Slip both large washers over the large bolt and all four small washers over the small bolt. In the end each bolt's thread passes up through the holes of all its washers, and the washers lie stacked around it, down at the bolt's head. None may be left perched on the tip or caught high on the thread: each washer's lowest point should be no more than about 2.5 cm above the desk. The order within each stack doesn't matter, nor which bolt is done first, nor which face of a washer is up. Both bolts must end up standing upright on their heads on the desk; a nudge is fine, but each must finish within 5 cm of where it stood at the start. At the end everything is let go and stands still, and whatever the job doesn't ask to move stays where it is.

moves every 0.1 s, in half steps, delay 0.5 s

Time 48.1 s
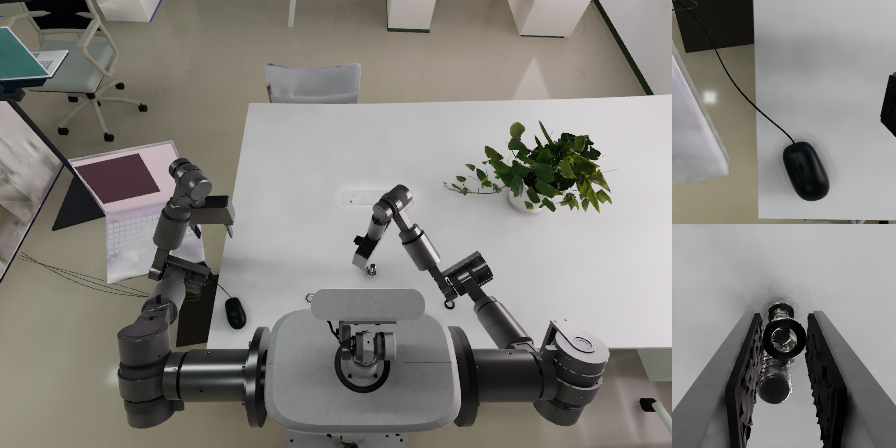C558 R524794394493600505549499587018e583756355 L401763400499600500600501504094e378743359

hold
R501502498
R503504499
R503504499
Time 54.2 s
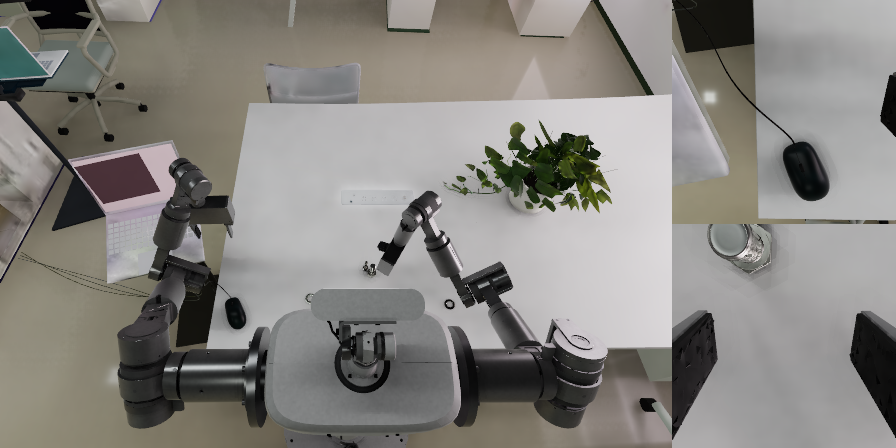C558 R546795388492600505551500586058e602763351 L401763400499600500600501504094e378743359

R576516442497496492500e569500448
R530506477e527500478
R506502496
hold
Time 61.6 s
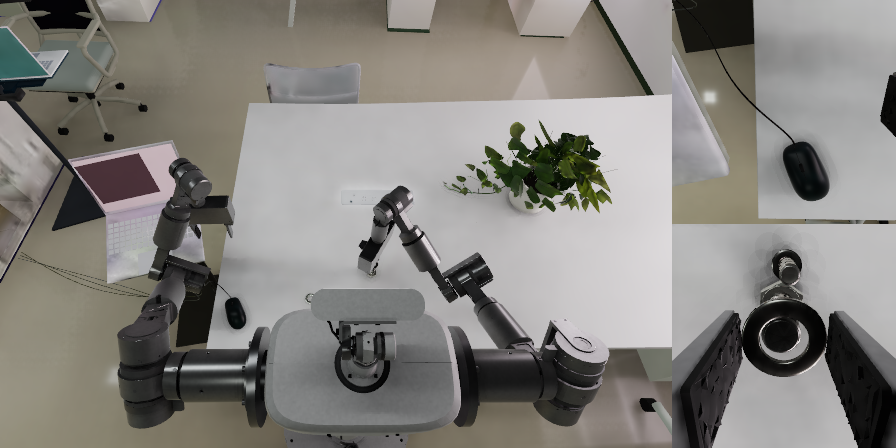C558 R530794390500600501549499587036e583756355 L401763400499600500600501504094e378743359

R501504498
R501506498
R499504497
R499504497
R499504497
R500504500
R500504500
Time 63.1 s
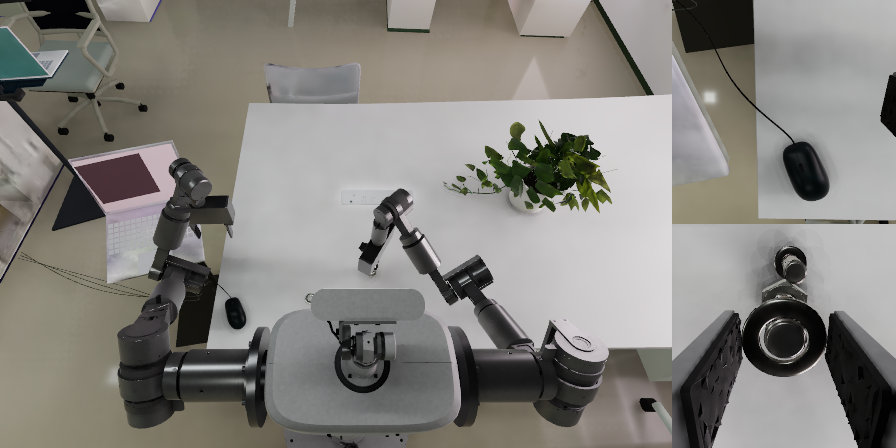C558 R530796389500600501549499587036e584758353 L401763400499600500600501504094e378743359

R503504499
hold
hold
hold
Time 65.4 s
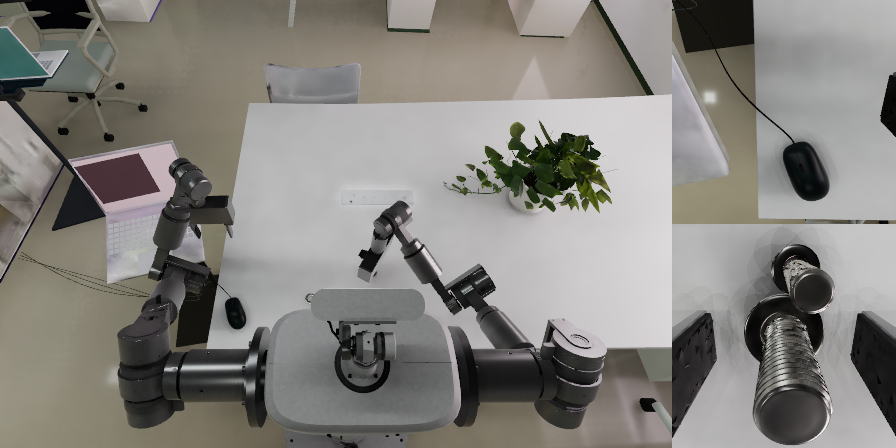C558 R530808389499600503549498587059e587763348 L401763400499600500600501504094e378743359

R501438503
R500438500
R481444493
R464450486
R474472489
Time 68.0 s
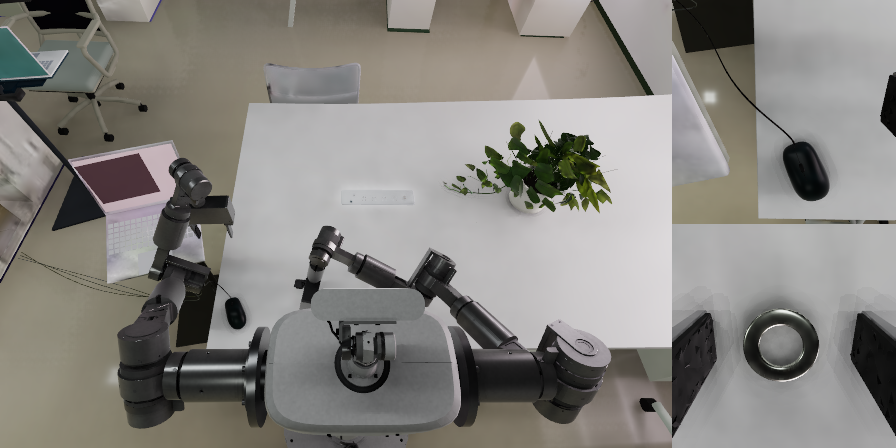C558 R475810366485599503517500599059e561750350 L401763400499600500600501504094e378743359

R501506498e497516483
R501506498e497518480
R501506498e497516480
R502504501e497514483
R503504499e497514483
R501504498e497514483
hold
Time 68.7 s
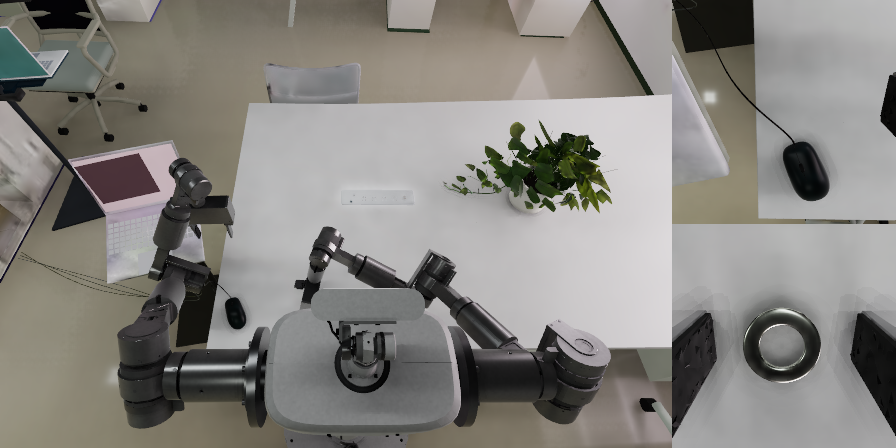C558 R475811365485599503517499599059e561750349 L401763400499600500600501504094e378743359

R502504501e498512486
R502506501e497514483
R501504498
R500502500e499510488
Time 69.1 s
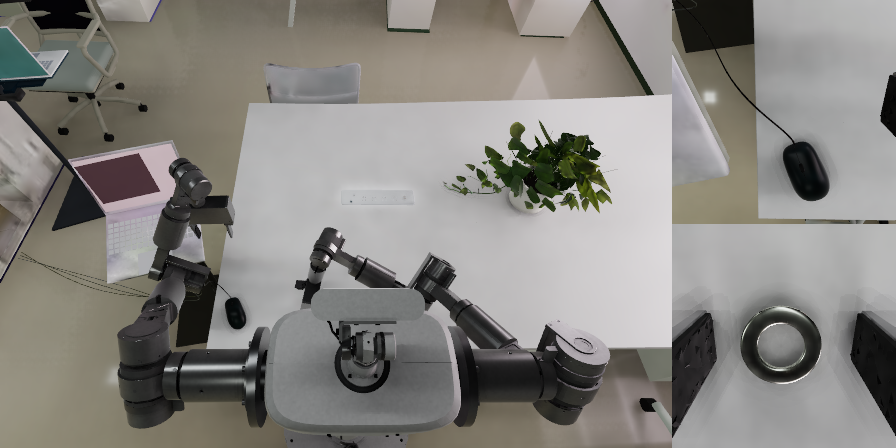C558 R476811365485599503517499599059e561752347 L401763400499600500600501504094e378743359

R500500500
hold
hold
hold
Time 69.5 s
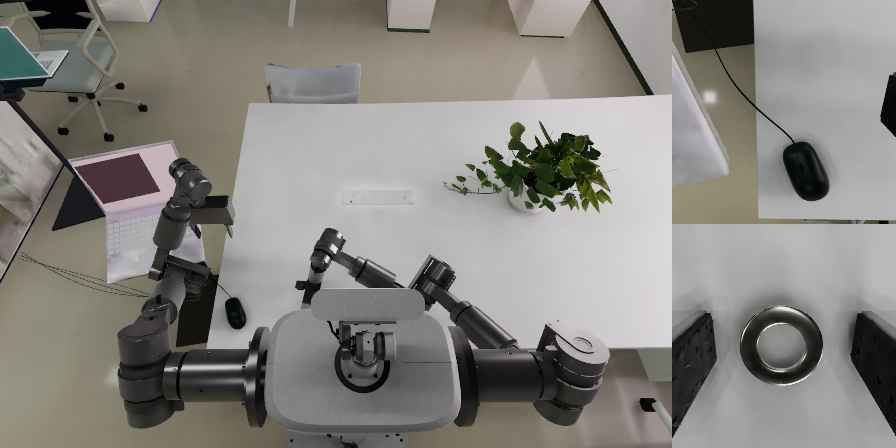C558 R476812365485599503516499599059e561753346 L401763400499600500600501504094e378743359

R500502500500500500482
R500502500500500500482
R500502500500500500460
R502502501500500500460
R500500500500500500465
R500500500500500500465
R500502500500500500465
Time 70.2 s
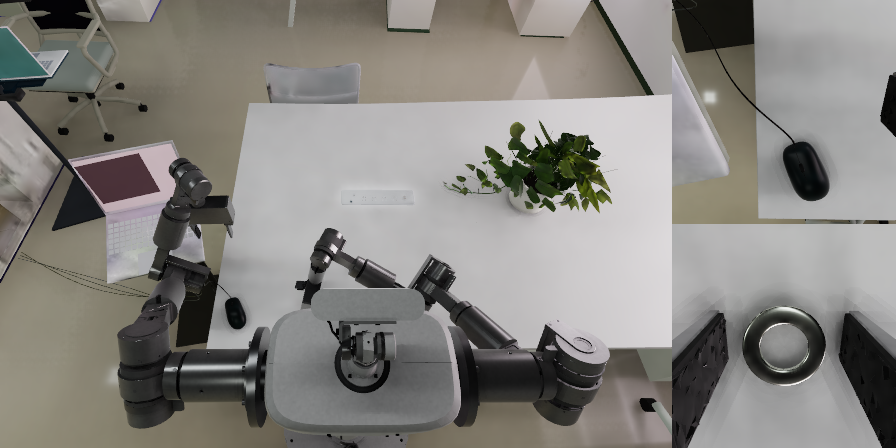C558 R476812365485599503517500599046e561753346 L401763400499600500600501504094e378743359

R504490502
R507476504
R516464508
R523456512
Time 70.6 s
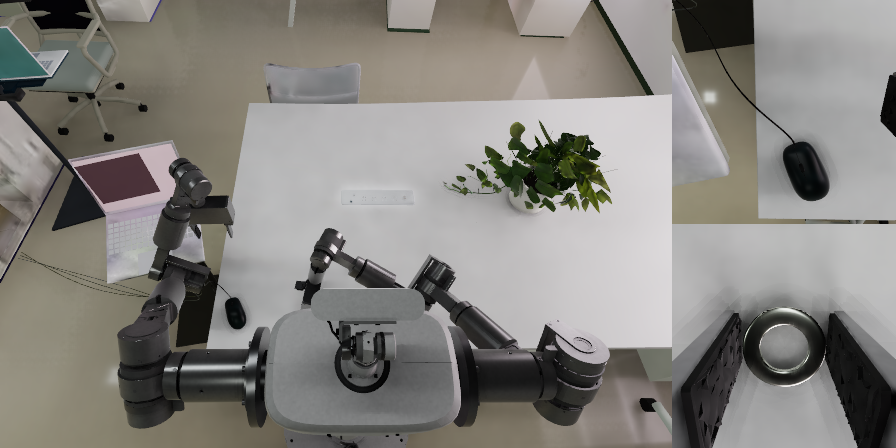C558 R476812365485599503516500599036e561753346 L401763400499600500600501504094e378743359

R532454516e514498512
R537456519e516498513
R543454522
R547454522
R554454527
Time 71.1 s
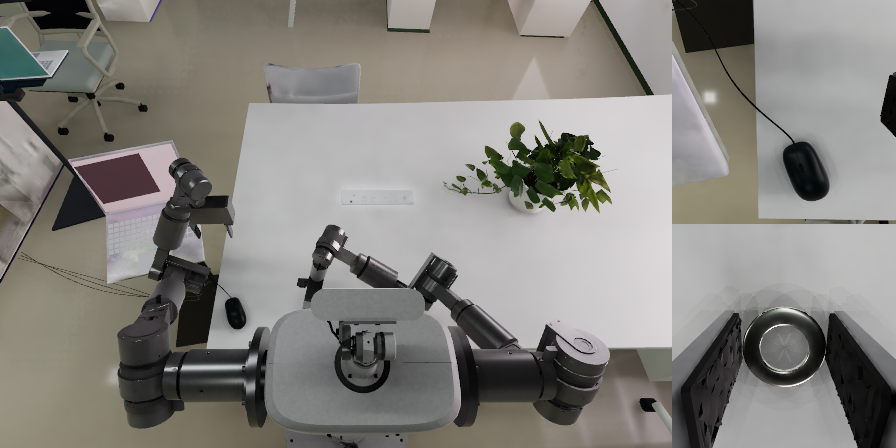C558 R478807367485599503516499599036e562752348 L401763400499600500600501504094e378743359

R557456529
R534474517
R511494505
hold
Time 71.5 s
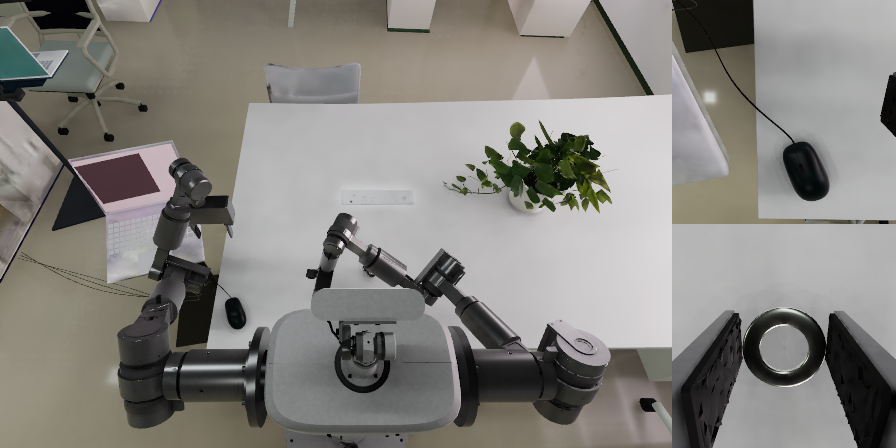C558 R487798370485599503517499599036e566751351 L401763400499600500600501504094e378743359

hold
R534498522499510502490e521514499
R619498570499536502490e570544491
R699506599500560500490e608564481
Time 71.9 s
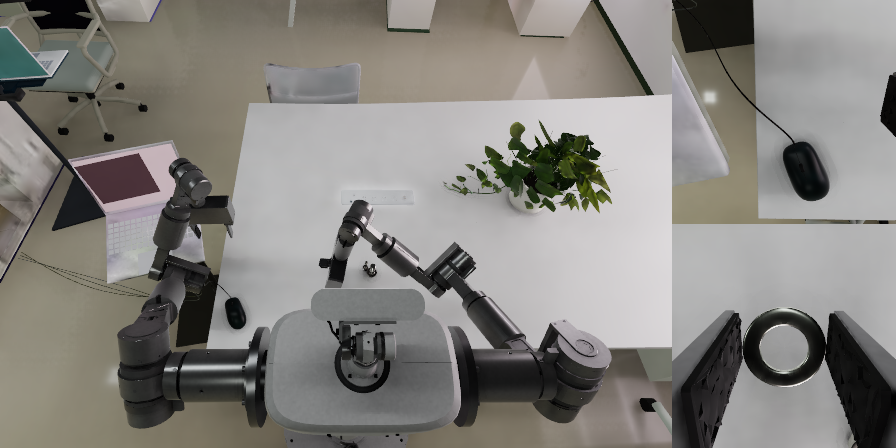C558 R496790375485599503518499598036e573750356 L401763400499600500600501504094e378743359

R683512577501554498490e596554479
R587510531498524499490e547526488
R519504503
hold
hold
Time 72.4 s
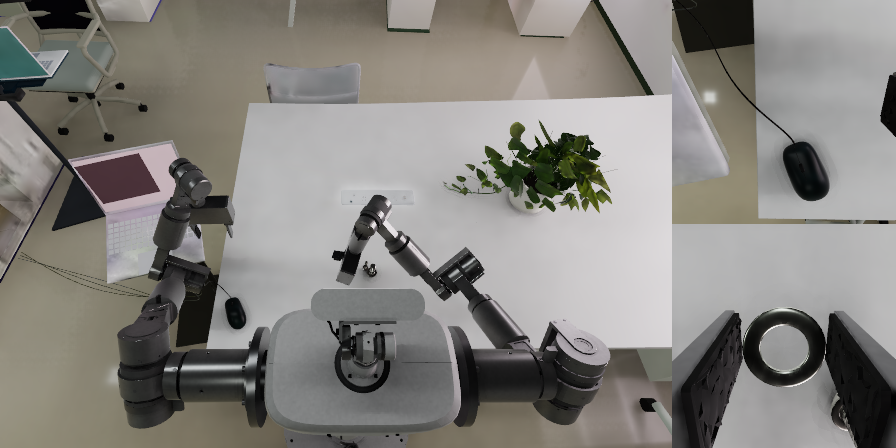C558 R511790384485599506533500594035e579754355 L401763400499600500600501504094e378743359

hold
R502506501e502504496
R504516500503502499490e507510490
R505518498e507512490
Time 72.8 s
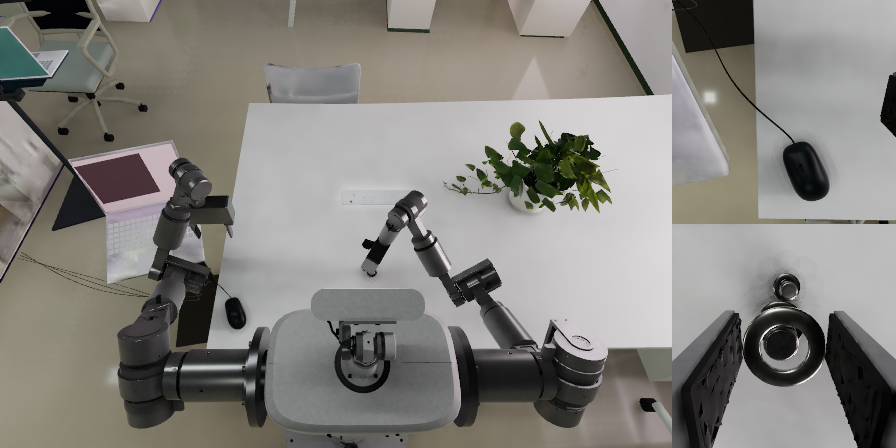C558 R529791391487599508549499587035e590760353 L401763400499600500600501504094e378743359

R504510497e504506496
hold
hold
hold
hold
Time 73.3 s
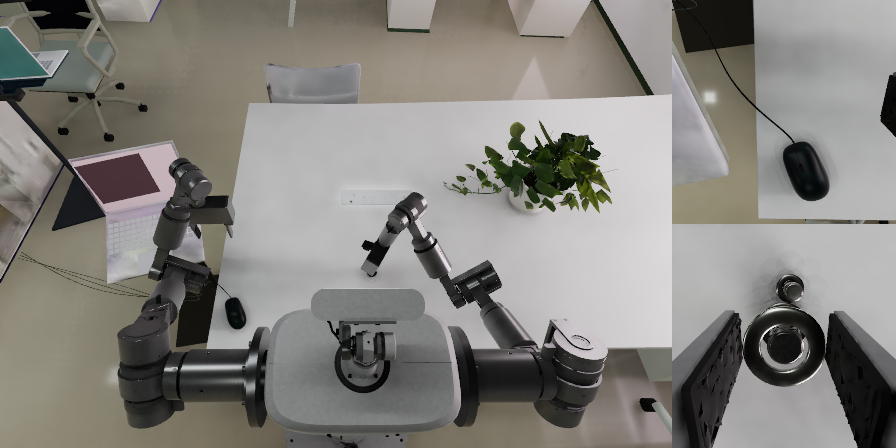C558 R528792390486599508549499587035e590761352 L401763400499600500600501504094e378743359

R500502500
R500504500
R500506500
R502506501
R503504499
R501504498
R501506498
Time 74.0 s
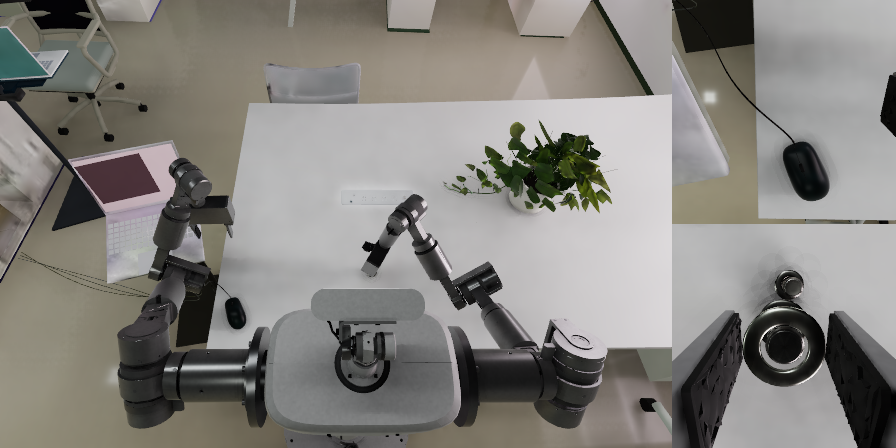C558 R529794390487599509549499587035e591762351 L401763400499600500600501504094e378743359

R500506500
R502504501
R503504499
R501504498
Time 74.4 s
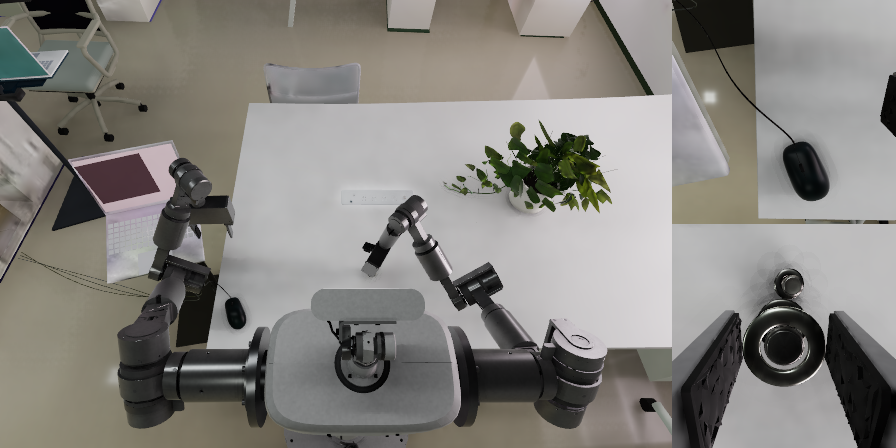C558 R529795390487599509549499587036e591762351 L401763400499600500600501504094e378743359

R500504500
R500504500
R500506500
R503506499
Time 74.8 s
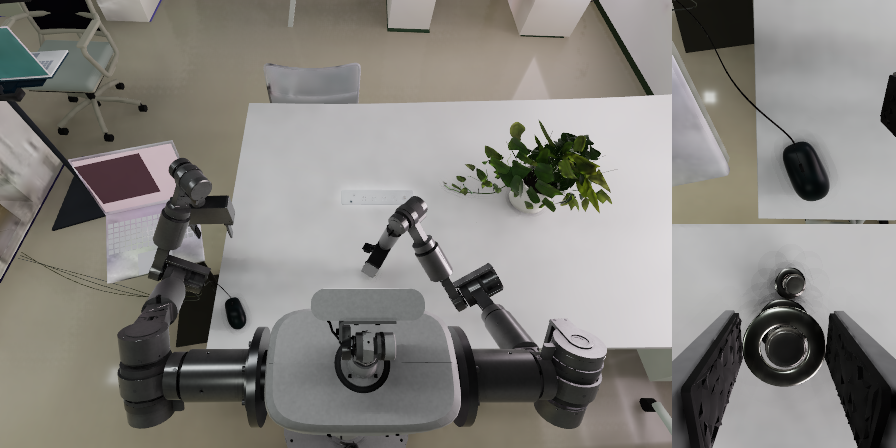C558 R529796390487599509549499587036e592763350 L401763400499600500600501504094e378743359

hold
hold
hold
hold
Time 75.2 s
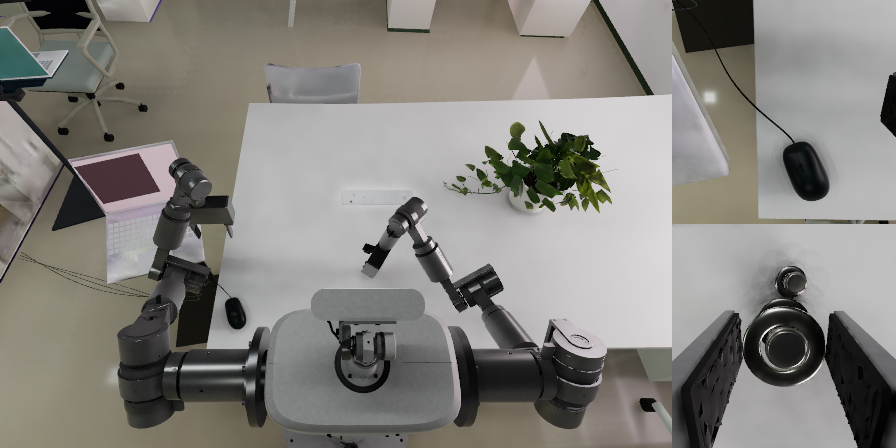C558 R529796390487599509550499587036e592763350 L401763400499600500600501504094e378743359

hold
R499506502
R497510501
R498518499
R500524500502500501490
R500524500
R500524500
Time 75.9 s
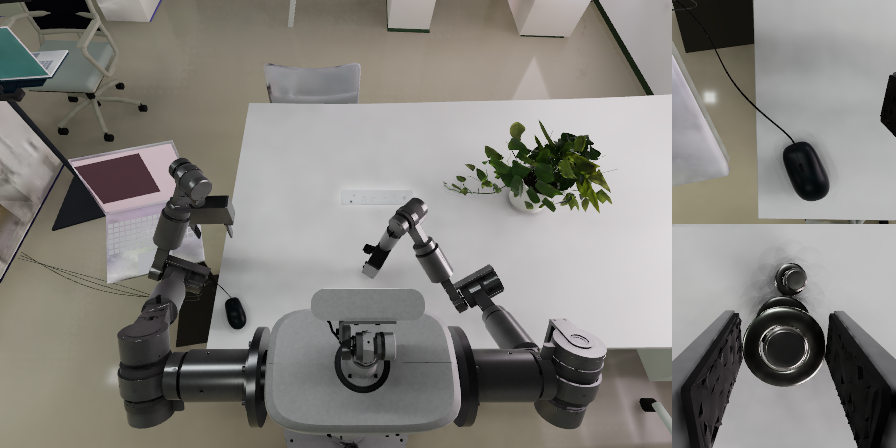C558 R530797390487599509549499587036e593764349 L401763400499600500600501504094e378743359

R500526500502500501490
R500526500
R501518498
R500512500
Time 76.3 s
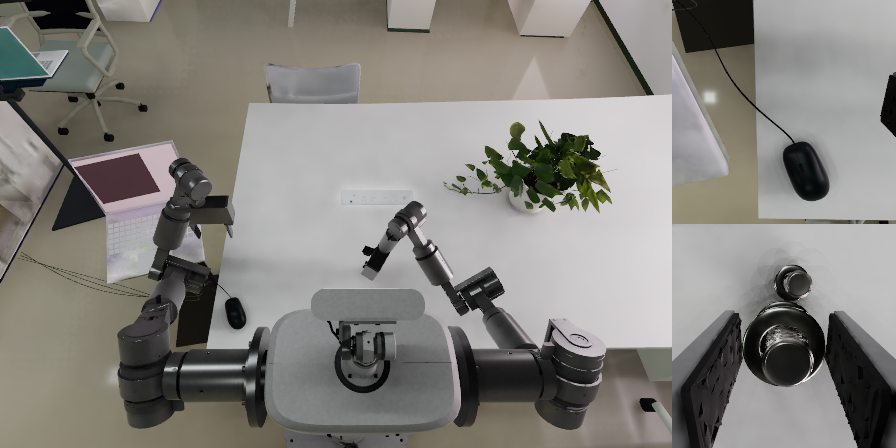C558 R529801390486599509549499587036e593765348 L401763400499600500600501504094e378743359

R502506501502500501516
R502502501502500501516
R500500500500500500512
hold
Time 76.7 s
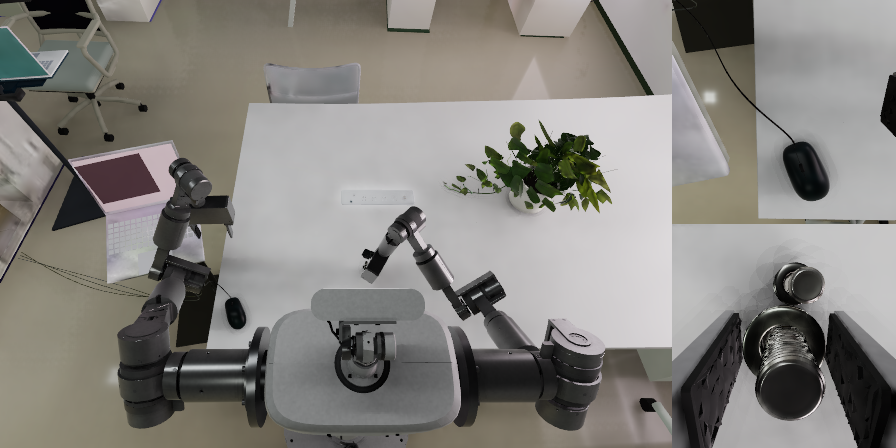C558 R529805390486598510549498587036e595768345 L401763400499600500600501504094e378743359

hold
hold
R500474500
R500450500
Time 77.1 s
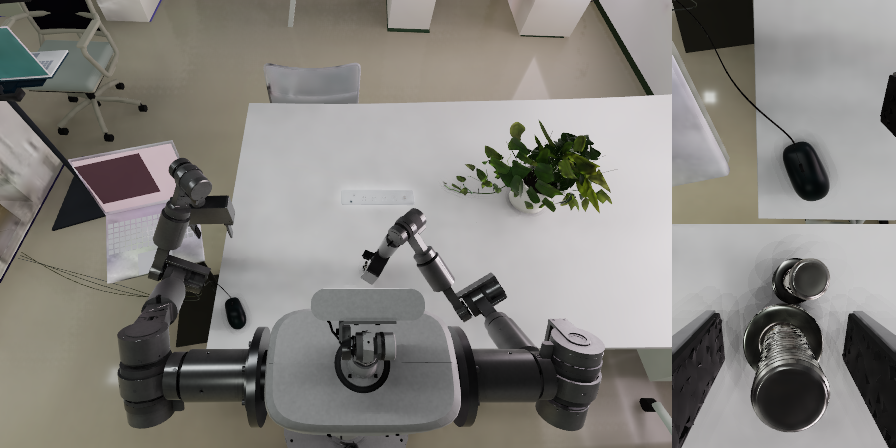C558 R529807390485598511549498587051e596768345 L401763400499600500600501504094e378743359

R499438502
R500438500
R491444504
R485450508
R478452513
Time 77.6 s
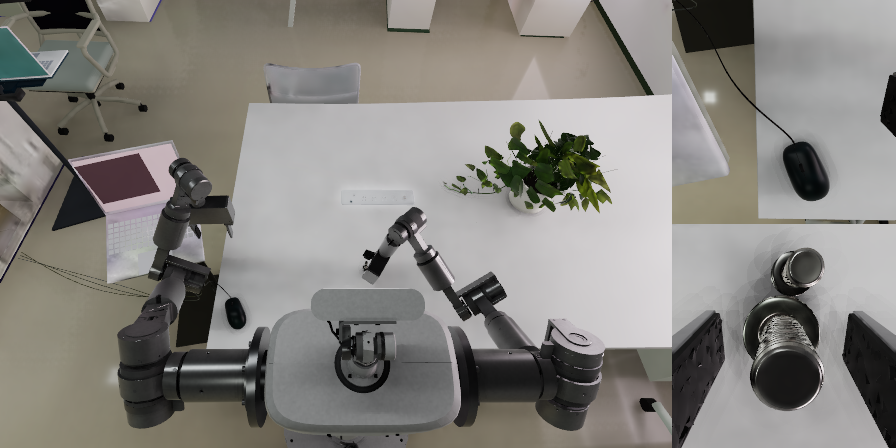C558 R530804390486598511549497587051e595767346 L401763400499600500600501504094e378743359

R471454517
R466456519
R461456520
R456454525
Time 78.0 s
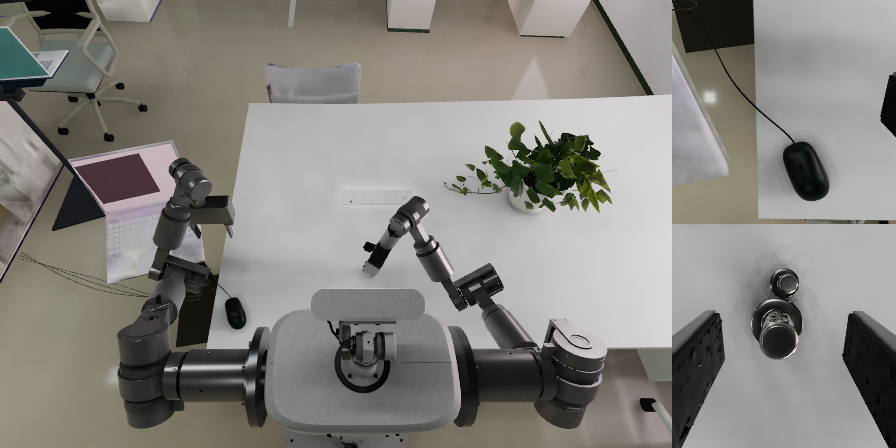C558 R529792391486598511549497587051e591762351 L401763400499600500600501504094e378743359

R452454527
R470472514
R489490504
hold
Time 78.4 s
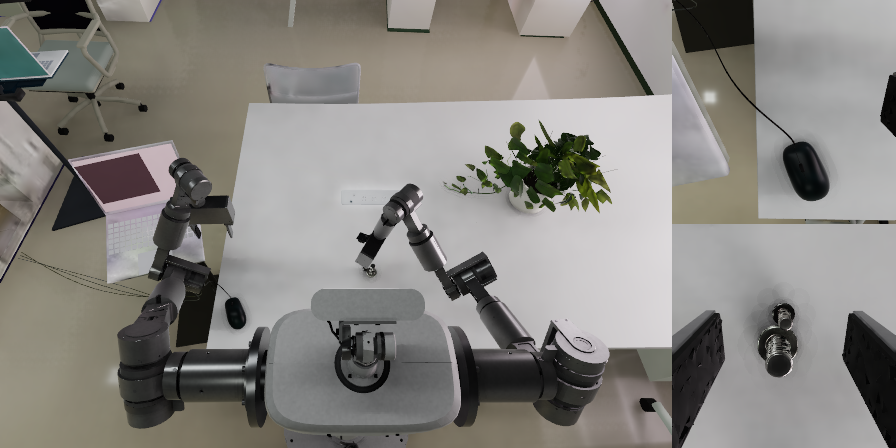C558 R523783394486598511549497587051e585754356 L401763400499600500600501504094e378743359

hold
hold
hold
hold
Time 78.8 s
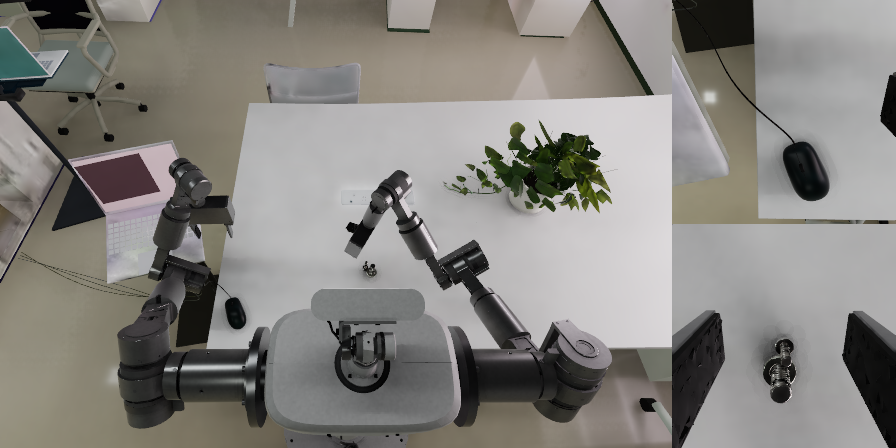C558 R515776398485598511549497587051e578747360 L401763400499600500600501504094e378743359

hold
hold
hold
hold
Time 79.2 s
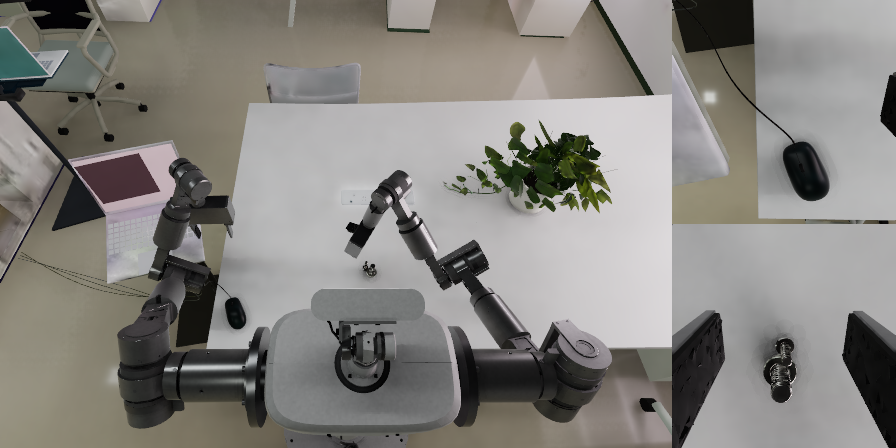C558 R515776398485598511549498587051e578747360 L401763400499600500600501504094e378743359

hold
hold
hold
hold
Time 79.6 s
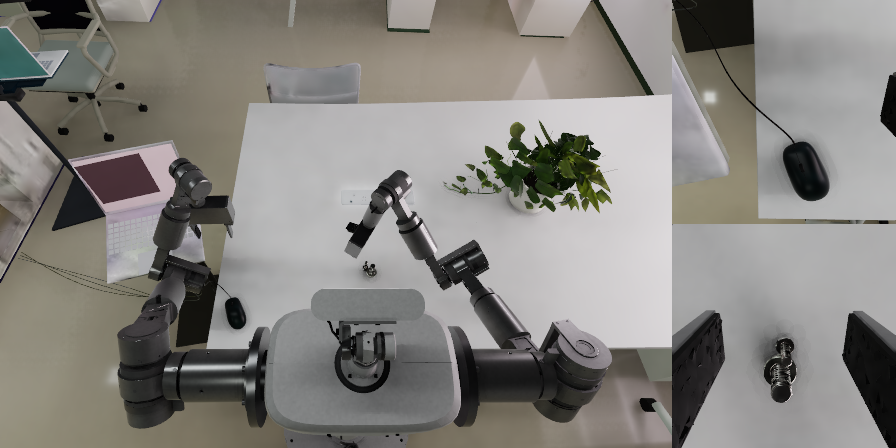C558 R515776398485598511549498587051e578747360 L401763400499600500600501504094e378743359

done
